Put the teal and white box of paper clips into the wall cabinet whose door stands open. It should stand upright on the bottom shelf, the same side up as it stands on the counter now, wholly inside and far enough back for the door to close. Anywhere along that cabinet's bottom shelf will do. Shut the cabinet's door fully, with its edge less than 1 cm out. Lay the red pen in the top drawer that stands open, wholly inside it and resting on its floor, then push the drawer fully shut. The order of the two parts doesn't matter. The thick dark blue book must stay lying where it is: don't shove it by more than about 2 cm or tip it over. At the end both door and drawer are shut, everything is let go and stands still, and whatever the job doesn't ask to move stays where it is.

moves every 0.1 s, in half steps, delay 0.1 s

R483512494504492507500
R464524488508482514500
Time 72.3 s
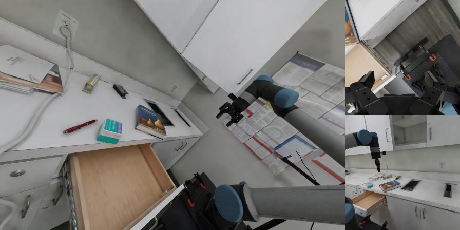C517 R599512393499600500599501511085

R430546477513466527500
R401566466519450538500
R375584457522438547500
R358594451525430553500
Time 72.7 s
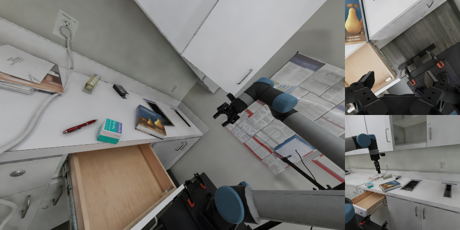C517 R590518391487599506596511525085

R348600445527426556500
R344602443529422557500
R342604439530422559500
R344604438530422559500
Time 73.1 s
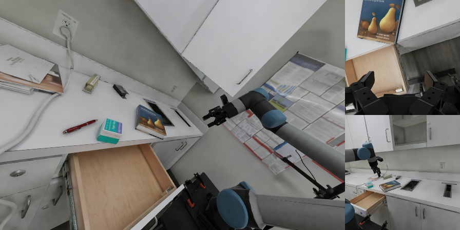C517 R569531385459591509576529559085

R345604436529420560500
R347604435529420560500
R348604434529420560500
R350604433529422560500
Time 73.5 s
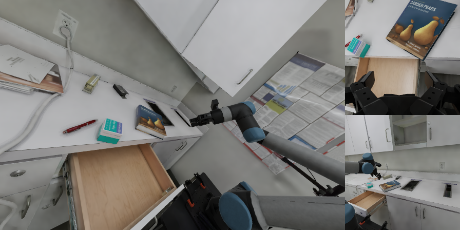C517 R553541379438578503548535581085

R351604430529422560500
R353604429529422560500
R354604428530422561500
R357604429530422561500
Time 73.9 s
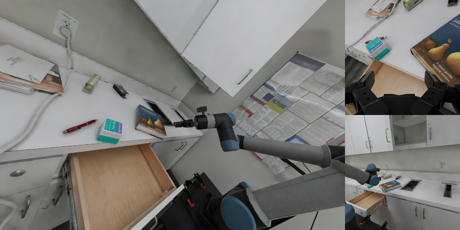C517 R534553372422561489510531594085

R359604428530424561500
R362604428531426563500
R373598433526432559500
R385592438524438555500
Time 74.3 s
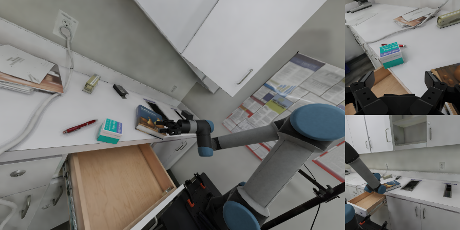C517 R514566364415540467470515594085

R410576450520452544500
R429560459515462535500
R455542473511476524500
R474526482505486513500
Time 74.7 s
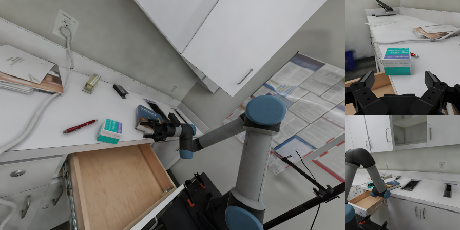C517 R505573359416529455453502588085

R487516489502492508500
R494510494
R497506495
R500504496
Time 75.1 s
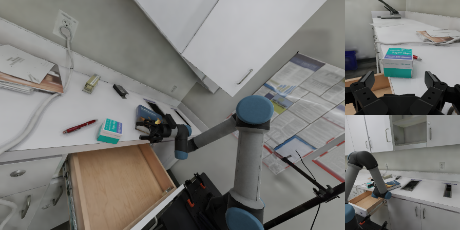C517 R503574358416527453451500587085

R501504497
hold
hold
hold
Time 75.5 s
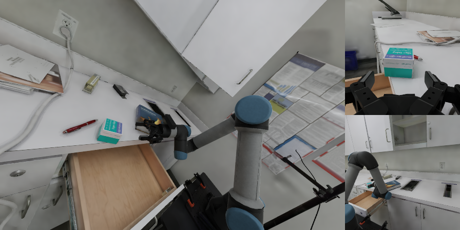C517 R503575358416527452451500587085

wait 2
R481506486
R459514472
R439520461
R426524454
R425524455
R428524458
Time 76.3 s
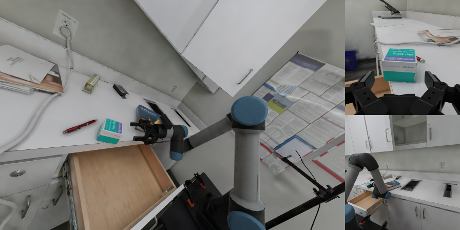C517 R495578352416527452451500587085

R434522464
R438520466
R448516472
R457514476
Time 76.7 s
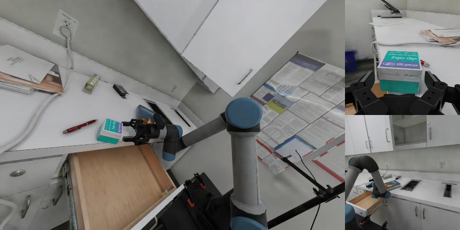C517 R489580348416527452451500587085

R471508484
R481506490
R488502495
R495500498
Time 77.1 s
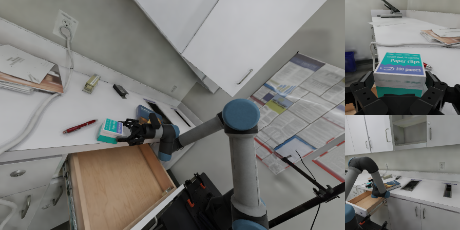C517 R485581347416527452451500587085

R496500500500502500460
R498500501500502500460
R498500501500502500460
hold
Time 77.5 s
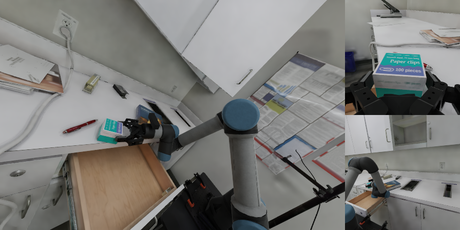C517 R485581346416527453451500587076

R500500500500500500460
R500500500500500500460
R500500500500500500460
R500500500500500500460
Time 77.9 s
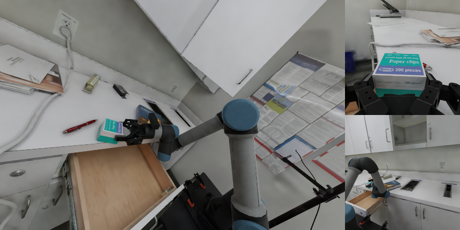C517 R485581347416527453451500587074

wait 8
R501474502
R501448502
R514404524500504500490
R528368546502508499490
R546354587500514500490
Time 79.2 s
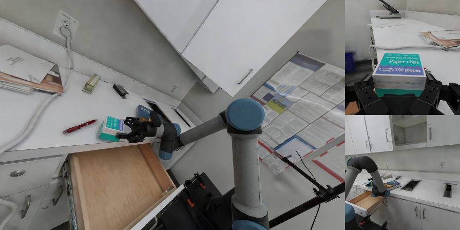C517 R486572349415528454453500588074

R562352619500518500490
R576362648500522500490
R584374666501524502490
R590386677501526502490
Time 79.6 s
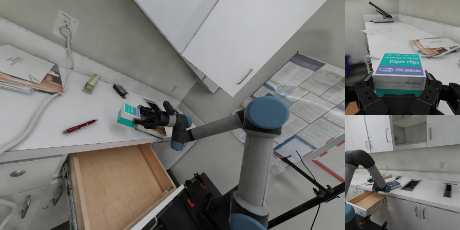C517 R493557363413528460459501591074

R594394684501528502490
R595400687500528500490
R595402690500528500490
R596406692500528500490
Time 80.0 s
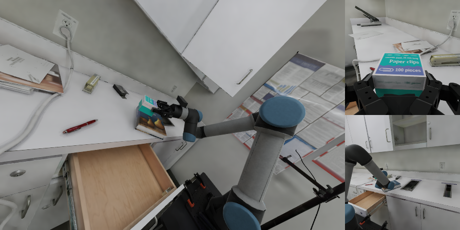C517 R505544388408528472471500596074

R597406691500528500490
R598408692500528500490
R598406692501526502490
R598406692501526502490
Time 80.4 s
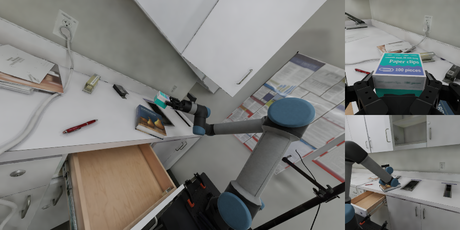C517 R514535408406528481481501598074

R598406692501526502490
R598404692501524502490
R598404692503524501490
R599398690503524501490
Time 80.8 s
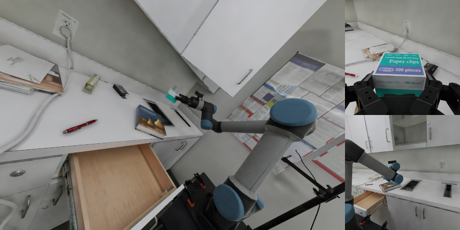C517 R527523434404528492492501600074

R600394687501524502490
R601382677501526502490
R602372670500526500490
R601358657500530500490
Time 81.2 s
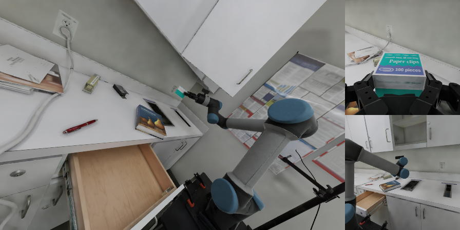C517 R539510456404527503503501600074

R600346646502534499490
R600334634502536499490
R599326628502540499490
R599320619502542499490
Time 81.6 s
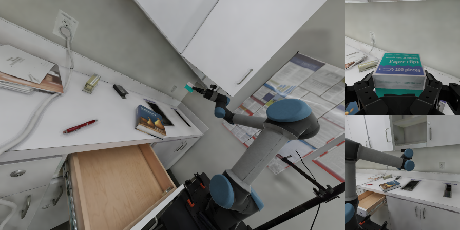C517 R549494472405528514515501599074

R598314615501542502490
R595310609501544502490
R594308606501546502490
R592306602500546500490
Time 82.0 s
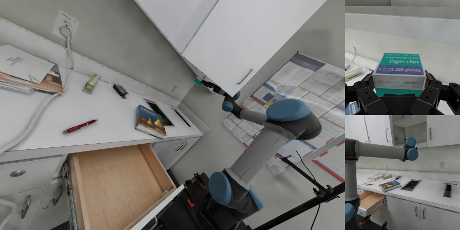C517 R561470487410528533535500594074

R591304598502548499490
R585318590500544500490
R578334582500542500490
R562366566500534500490
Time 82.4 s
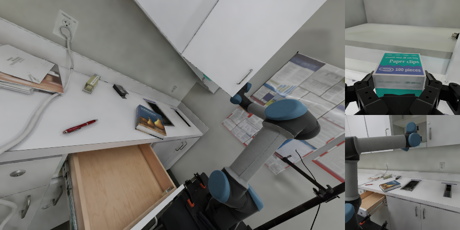C517 R570450497417528548550500587074

R549396551500528500490
R532432533500518500490
R521458521500512500490
R513478511500506500490
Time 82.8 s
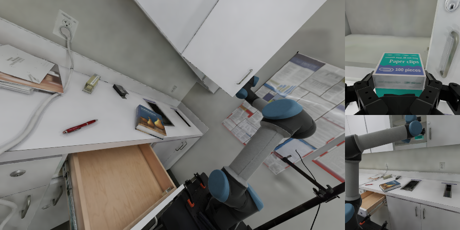C517 R575439503422528556559500581074

R507488505
R506494503
R504496503
hold
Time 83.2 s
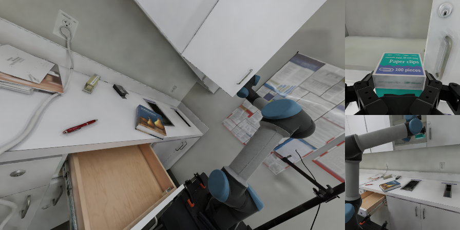C517 R576437504423528557559500580074

hold
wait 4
R472498504
R446496510
R407490518499502498490
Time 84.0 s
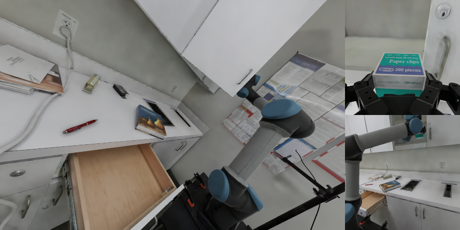C517 R574437505423528557560500580074

R374486525
R351488533499504498490
R336490539
R339502544500504500490
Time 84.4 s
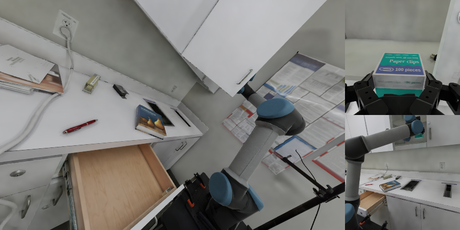C517 R558436509424529558561500579074

R345514547
R375524542
R400530538
R431532527
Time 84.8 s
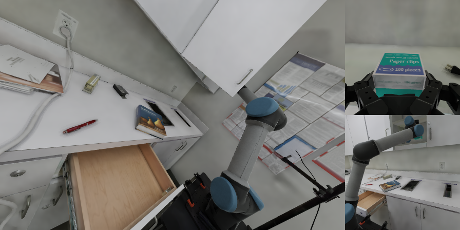C517 R542438514425529559562500579074

R452532520
R470530512
R482526508
R489520504
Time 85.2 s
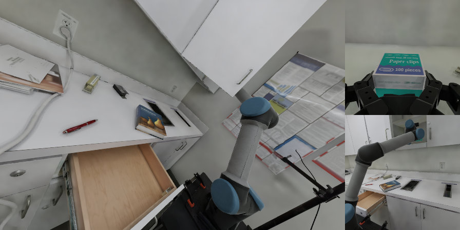C517 R538441516425529559562500579074

R492514502
R494510501500502500514
R496506500500502500511
R496506500500502500511
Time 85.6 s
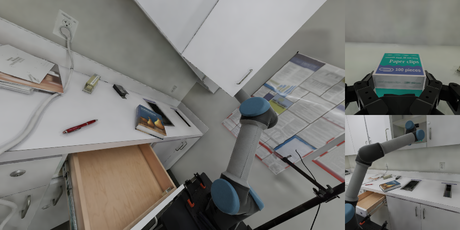C517 R538442517425529560562500578074

R496504497500500500511
R496504497500500500511
hold
hold
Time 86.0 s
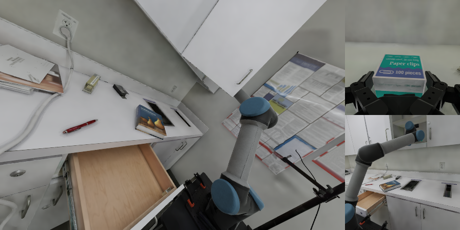C517 R537443517425529560563500578085

hold
R501496497
R502496499
R502494499
R502496499
R502496499
R502496499
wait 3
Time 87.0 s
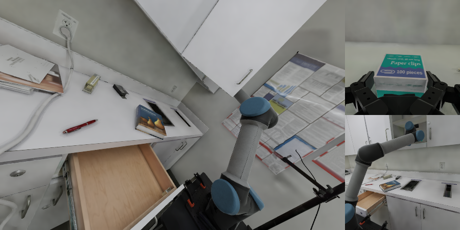C517 R538442516425528560562500578085

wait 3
R518496488
R534492474
R560488452
R580486435
R598506418509496509500
R609528405517494518500
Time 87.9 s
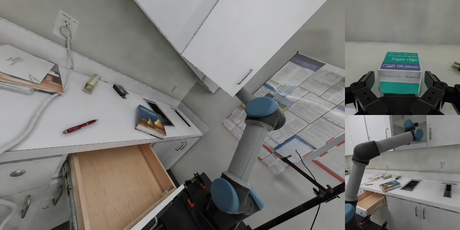C517 R545441510425528560562500578085

R599560406526492527500
R584586409533490534500
R564606418537490537487
R549620424539492538487
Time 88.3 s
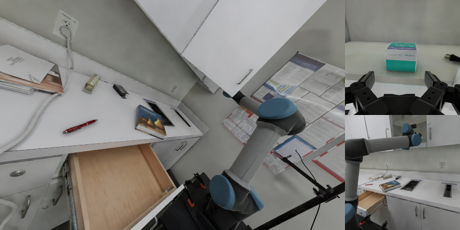C517 R557447500421512560560498580085

R540628427540492539476
R533634431543494540476
R528642427541496541471
R526648424542498543477
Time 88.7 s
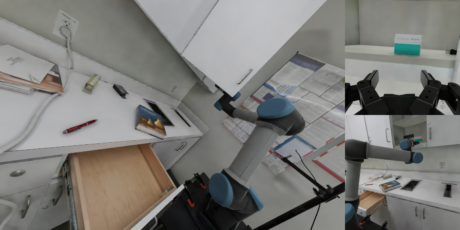C517 R561461492419488558559493581066

R526646399540506542466
R525642376536512540471
R523616340522526531461
R522590314511536524466
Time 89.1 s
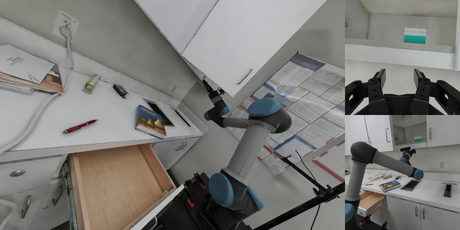C517 R564477480425465556562490577040

R519558292496546514460
R518532279485550506469
R520506273477554499476
R524490271472556495485
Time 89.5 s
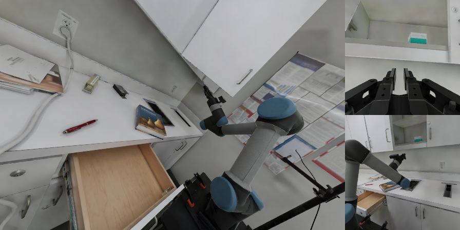C517 R566482452441463572578496562004

R528460296467556491493
R535434320465556487500
R537414369468550488500
R537402411470546487500
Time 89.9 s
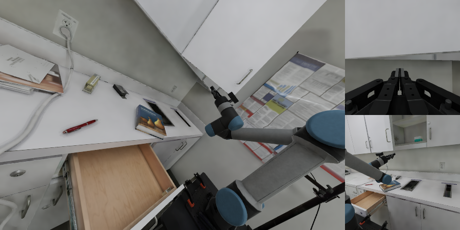C517 R569476432456474586589500545001

R535408453476536490499
R530414483482530492499
R524438519487520493499
R519460542491512496499
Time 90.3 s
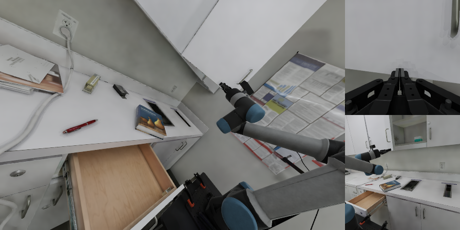C517 R573464427470484594595500531001

R515478572496502497499
R513490593497494499499
R508496626500486500499
R505500653500480500499
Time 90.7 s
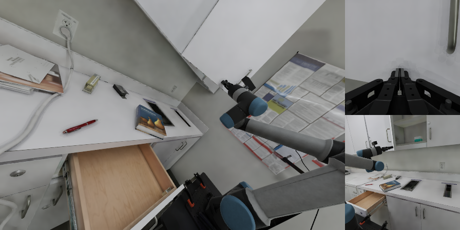C517 R575462437468485594595500532001

R495502672500476500499
R486504684497472499499
R474504687497472499499
R463504688497470499499
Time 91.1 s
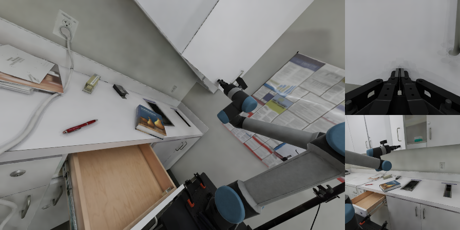C517 R574462456460486590591500541001

R448504685498472501499
R437506682500472500499
R424506675500472500499
R416508666500472500499
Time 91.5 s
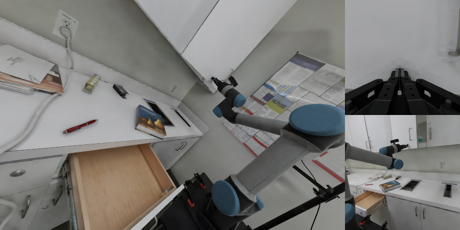C517 R567461477449486585586500551001

R421508641498476501499
R426508617497478499499
R437508592497484499499
R447508573497486499499
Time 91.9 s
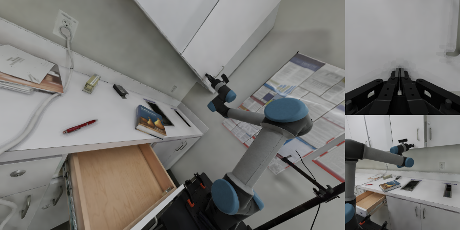C517 R557461495441486579580500560001

R459510553498490501499
R465510540498492501499
R473510529
R478510522
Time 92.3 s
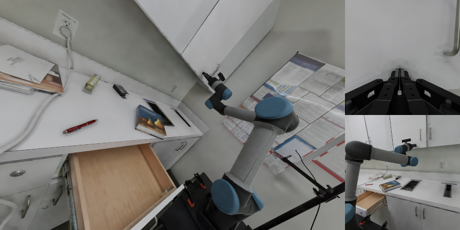C517 R554461500438486577578500563001

R484510516
R490510510
R492510507
R494510506
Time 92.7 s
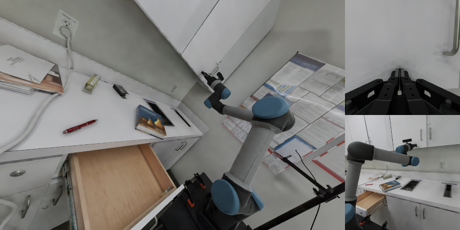C517 R552461501438486577578500563001

R495510503
R495508503
R497506502
R498504501
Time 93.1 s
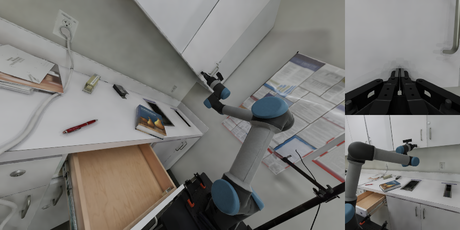C517 R552462502437486577577500563001

hold
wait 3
R514508476501498497499
R526520453
R516550409500482491499
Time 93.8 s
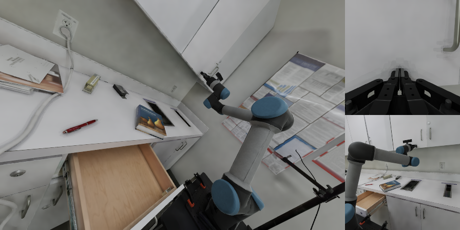C517 R552463501437487576577500564001

R502578373500470484499
R472604348501454477514
R446622333501442472500
R422632328500434468507
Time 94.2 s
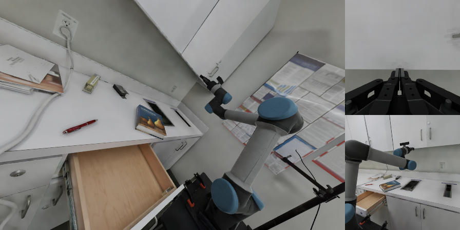C517 R551473486426492567567496574001

R408638327499430466507
R400640329499426466505
R394642330500424468500
R389642330500424470507
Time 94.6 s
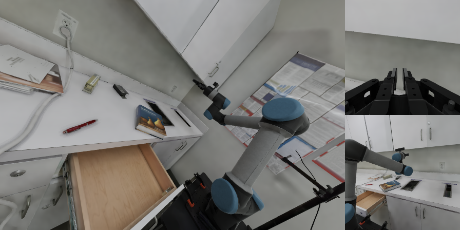C517 R539490466410504543542488590008

R386644332500424470510
R384646333499424473513
R385646335499424473510
R385646335498424476512
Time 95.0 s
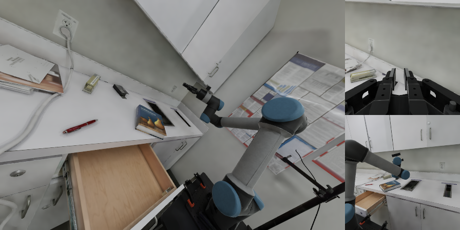C517 R523510444402518508506485599020

R386646337499426478510
R386648337498426480512
R386648337499428482510
R386648337497428483512
